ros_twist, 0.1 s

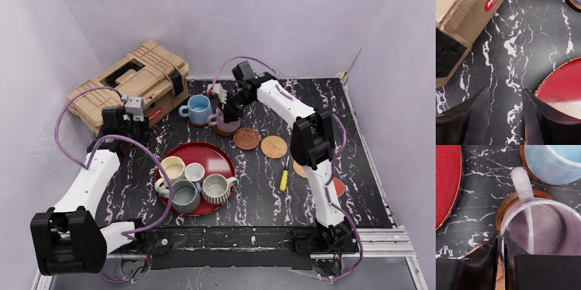R 437 12 101, 3 68 -73, 99 -10 -5, 6. L 336 305 149, 76 -5 -65, -7 -100 0, 35. Camera -126 22 852, 51 2 -86, 0 -100 -3

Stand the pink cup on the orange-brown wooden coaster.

right_twist: {linear: {x: 0.002, y: -0.002, z: 0.010}, angular: {x: 0.04, y: -0.05, z: -0.02}}
right_gripper: {position: 0.000}
left_twist: {linear: {x: 0.000, y: 0.000, z: 0.000}, angular: {x: 0.00, y: 0.00, z: 0.00}}
left_gripper: {position: 0.036}
